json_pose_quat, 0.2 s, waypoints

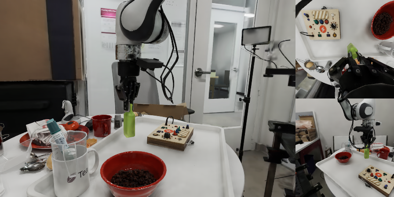R 660 -60 162, -1 0 -100, 3 100 0, 19. Camera 348 474 310, 40 -90 -18, -91 -41 2
{"arm": {"position": [0.660, -0.060, 0.162], "rotation": [0.003, -0.014, -1.000, 0.002], "gripper": 0.019}}

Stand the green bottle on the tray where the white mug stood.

{"arm": {"position": [0.663, -0.061, 0.140], "rotation": [-0.080, -0.017, -0.997, 0.001], "gripper": 0.000}}
